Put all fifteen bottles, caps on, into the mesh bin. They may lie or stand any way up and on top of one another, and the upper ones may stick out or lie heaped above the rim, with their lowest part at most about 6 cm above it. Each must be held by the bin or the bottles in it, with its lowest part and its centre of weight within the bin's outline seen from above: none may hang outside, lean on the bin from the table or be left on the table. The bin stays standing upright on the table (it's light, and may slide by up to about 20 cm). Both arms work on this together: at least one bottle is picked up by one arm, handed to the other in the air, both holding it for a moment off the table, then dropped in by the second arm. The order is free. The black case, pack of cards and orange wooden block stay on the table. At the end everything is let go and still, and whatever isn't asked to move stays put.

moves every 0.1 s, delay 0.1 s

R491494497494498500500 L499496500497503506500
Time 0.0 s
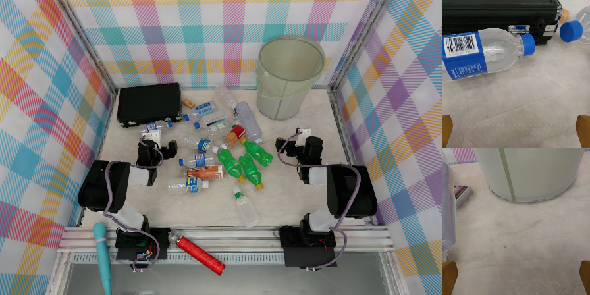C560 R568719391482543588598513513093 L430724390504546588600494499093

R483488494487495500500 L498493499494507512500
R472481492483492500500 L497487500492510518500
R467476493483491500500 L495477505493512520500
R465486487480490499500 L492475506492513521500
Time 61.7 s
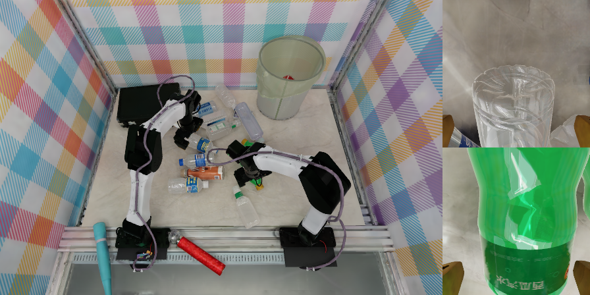C560 R527732350512598516591482538083 L461728396500600504546496589091

R502513506 L502523502
R502511505 L502521501
R502508504501500502484 L502518501497499500476
R501506504501500502484 L502515501498499500476
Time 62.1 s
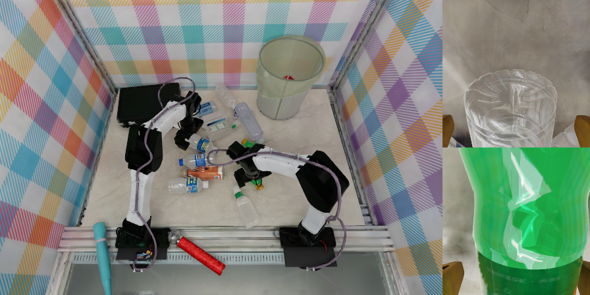C560 R527734350512598517591482538076 L461730396500600504546496589080

R501505504501500502492 L502513501498499500487
R502505503 L502511501
R502505503 L502511501
R502503502 L502509501
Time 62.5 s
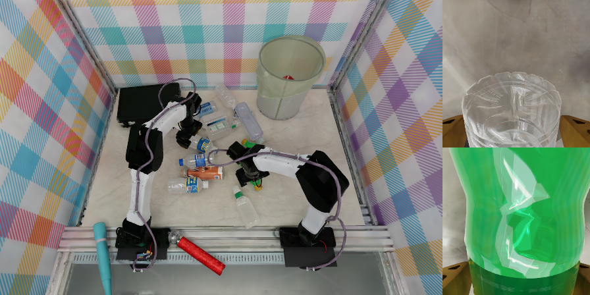C560 R528735351512598517591483538068 L461732396499600503546498589068

R500501502500500501467 L502506501499499500468
R499500501500500501467 L502501502500500499468
R499500500499500500477 L502499502500500499476
R499500500499500500478 L502499502500500499477
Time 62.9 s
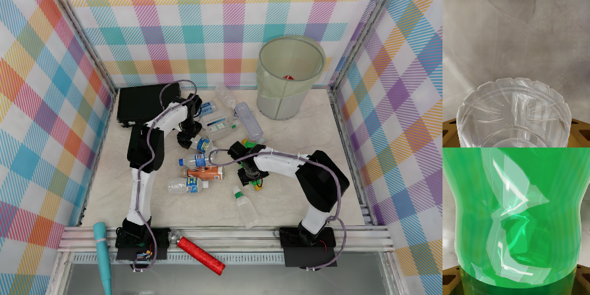C560 R528735351511598518591483538058 L461733396499600502546499589059

R499500500499500500478 L502499502500500499477
hold
hold
hold
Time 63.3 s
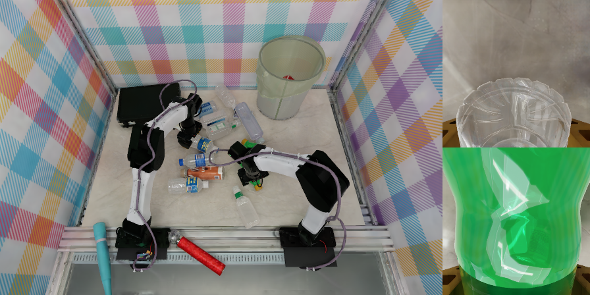C560 R528735351511598517591483538058 L461733396500600502546498589059

hold
hold
hold
hold
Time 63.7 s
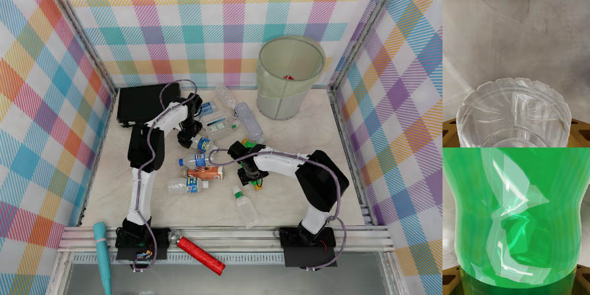C560 R528735352511598517591483538058 L461733396500600502545498589059

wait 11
R501485499505500504490 L499478499505500498490
R501471499509500507490 L500457500511500496490
R502458505512501511490 L502453500514502493490
R503449511514502513490 L504452501517504490490
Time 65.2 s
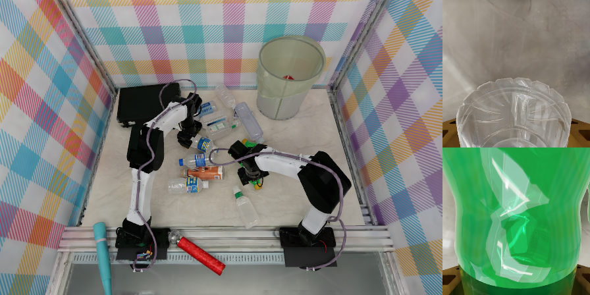C560 R527730352506597521592486537058 L461729395501600505545495589059

R504450515514503513490 L506460505518506487490
R505466511510502508490 L507476507514506490490
R503465513510501508490 L509480509514508490490
R502460518512501510490 L510478510516509490490
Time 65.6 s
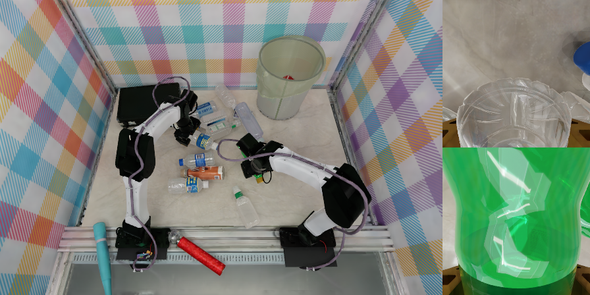C560 R529720355499596529594491533058 L463722394510599513547484587059

R502449525515502512490 L511472509518510488490
R499454522515502511490 L509470511517508490490
R498453523516501511490 L510467513519508490490
R500454522516501511490 L511469513520509489490
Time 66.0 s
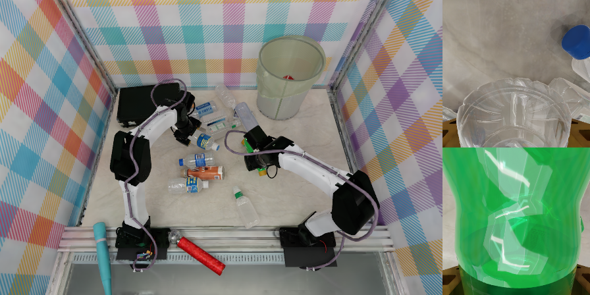C560 R531710360493592538595496529058 L465718394520596522551471581059

R502446528518502512490 L512470510520511489490
R499451525517502511490 L510472511518509491490
R498449526518501511490 L512469513519509491490
R498448527519501511490 L513468512520510490490
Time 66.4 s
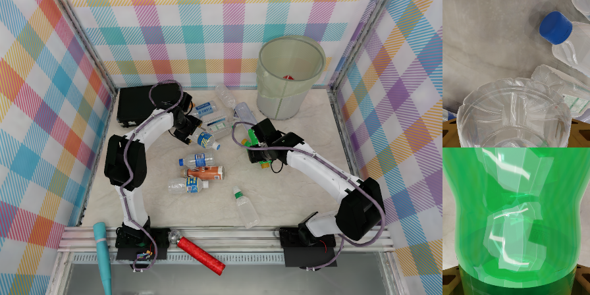C560 R533702365489589545596499526058 L467715395528592528553461575059

R500441532521502513490 L513466511522511489490
R498446527520501512490 L511468510519509491490
R497443529522501512490 L511466512521509491490
R498441531523500511490 L513465513522510491490
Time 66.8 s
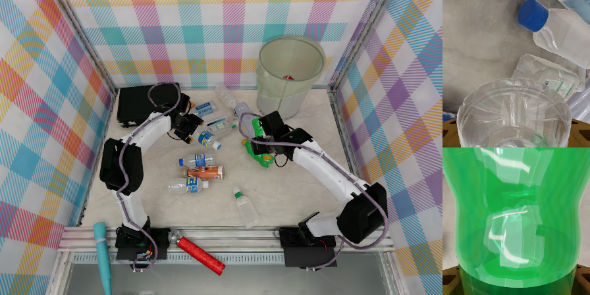C560 R535694371485584552597502524058 L470712396536587535555450567059

R500434536526501512490 L514464511524511490490
R498440531523501511490 L511466511521509491490
R498438531524501511490 L512463512522510491490
R499435532525501510490 L513461512523510491490
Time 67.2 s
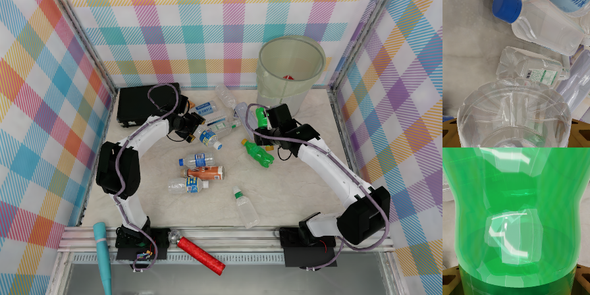C560 R537686377483578560597504522058 L472709396543581539556442559059

R502429536528501511490 L514460511525511491490
R500438530525501509490 L511464509522509492490
R500437530525500509490 L512461510524510492490
R501434531526500508490 L513460510525511492490
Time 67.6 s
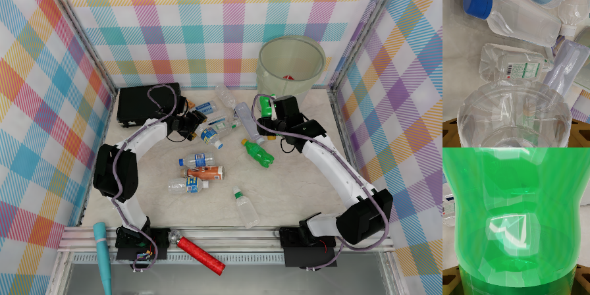C560 R539678383481570568598506521058 L475706397550575544556434549059

R504428536527501509490 L514458510527512491490
R504426539528502508490 L515454510528512491490
R504429540528501507490 L516452510530513490490
R503435537526501506490 L515452509530512491490
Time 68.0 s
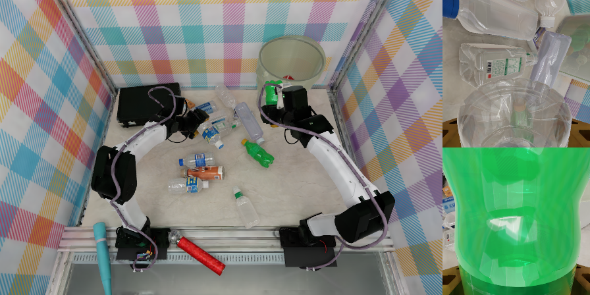C560 R542665392480559578598507519058 L478702399558566548556425536059

R505435537526501505490 L515450509531513491490
R506432538526501505490 L516448508532513491490
R505433534526500505490 L514449507531512492490
R507433535526501504490 L514448506532513492490
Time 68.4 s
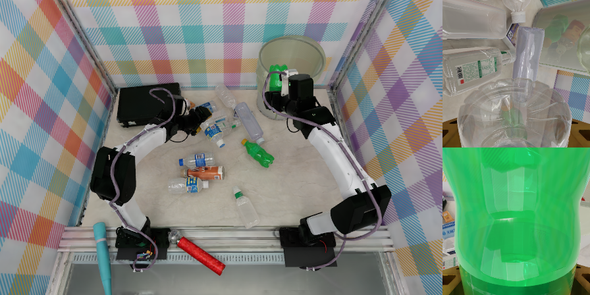C560 R545657402482549585598506518058 L482698400566555551554418519059

R507433536525501503490 L516446505533514492490
R505437532523500503490 L514448504531513492490
R507438533523500502490 L515448504532514493490
R508439533523501501490 L515450503533515493490
